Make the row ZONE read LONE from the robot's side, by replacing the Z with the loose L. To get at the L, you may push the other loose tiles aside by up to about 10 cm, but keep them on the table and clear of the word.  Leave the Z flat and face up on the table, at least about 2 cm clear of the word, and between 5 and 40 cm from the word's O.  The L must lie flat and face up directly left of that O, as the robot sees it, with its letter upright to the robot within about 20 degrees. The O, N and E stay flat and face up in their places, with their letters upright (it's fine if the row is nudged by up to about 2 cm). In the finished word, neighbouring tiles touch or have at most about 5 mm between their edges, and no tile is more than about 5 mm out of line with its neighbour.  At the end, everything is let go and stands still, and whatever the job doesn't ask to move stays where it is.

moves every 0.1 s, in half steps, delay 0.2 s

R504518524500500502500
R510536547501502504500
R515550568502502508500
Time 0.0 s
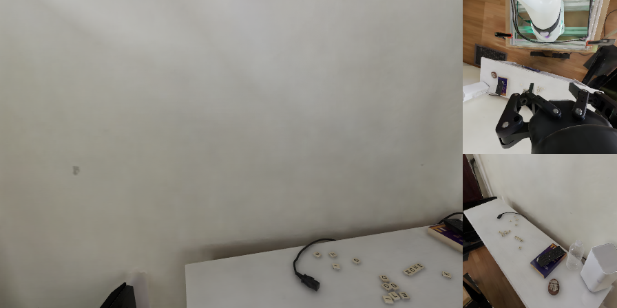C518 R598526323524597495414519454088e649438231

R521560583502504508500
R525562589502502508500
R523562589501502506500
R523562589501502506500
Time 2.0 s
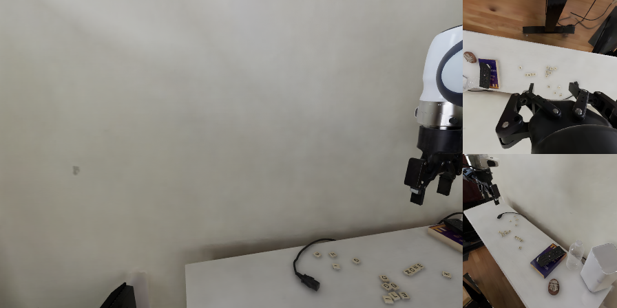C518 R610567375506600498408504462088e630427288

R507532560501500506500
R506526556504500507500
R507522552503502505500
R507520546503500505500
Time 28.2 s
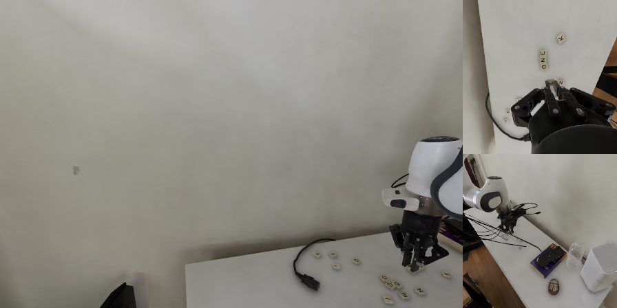C518 R618620385503600500536499407017e631456337

R500538525500492506490
R500538525500494506490
R497532521501494506490
R494528518501496506490
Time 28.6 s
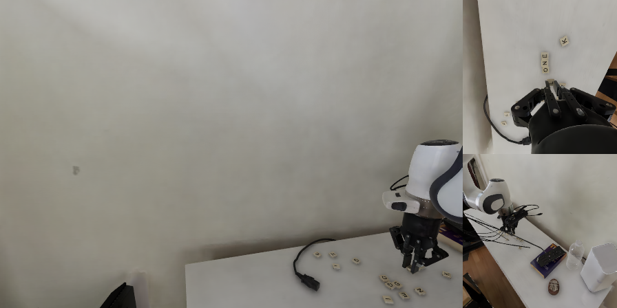C518 R620623387502600500538499408017e632458339

R492524517501496504490
R492522517501496506490
R491522515
R493522514
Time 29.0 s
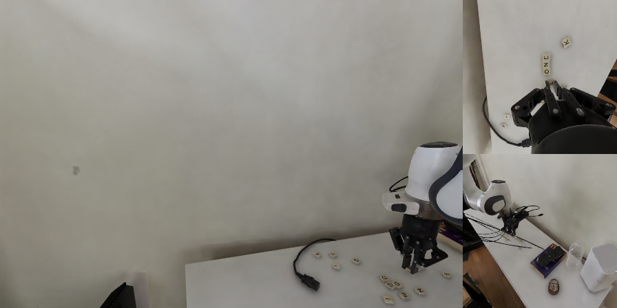C518 R620624387502600499539499408017e633460340

R493520512
R494516510
R496508507
R495502505
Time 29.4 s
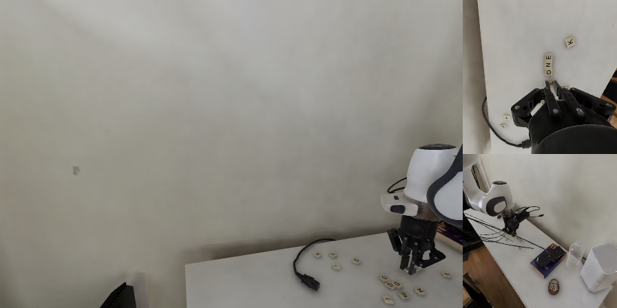C518 R620626389501600499540499408017e634462341

R497498503
R498496500
R500496498
R501496496
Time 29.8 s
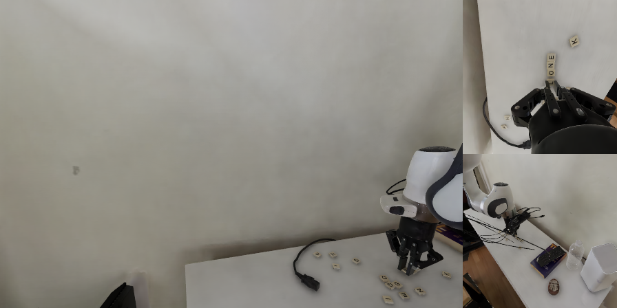C518 R619627390500600500540500408017e635463342

R501496496
R501496496
R501496496
R501496496
R501496496
R503502495
R505506495
R505510497
R508512498
R511514501
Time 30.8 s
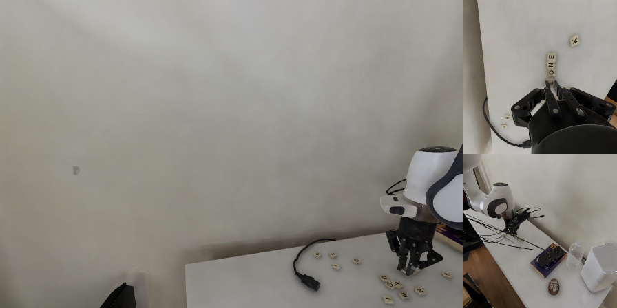C518 R619627389499600500540500409017e635463342

R511514501
R509512502
R507510502
R505510505
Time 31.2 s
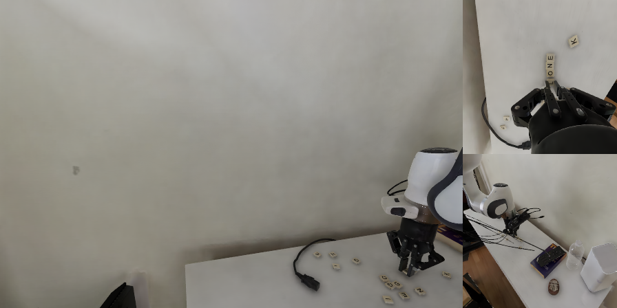C518 R620628389500600500540500408017e635464342

R503508505
R501506506
R500504506
R500502506
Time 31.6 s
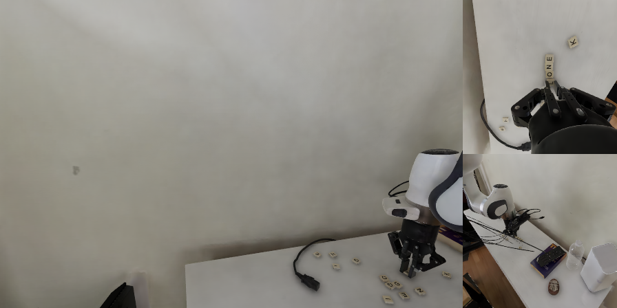C518 R620629389500600500540500408017e635464342

R499502504
hold
hold
hold
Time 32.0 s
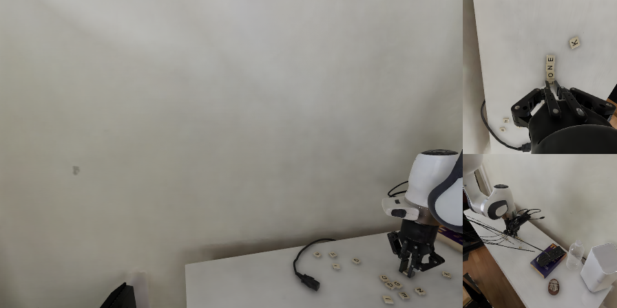C518 R620629389499600500540500408017e635465343

hold
R500498500500500498514
R500498500500500498514
R500498500500500498514
R500498500500500498507
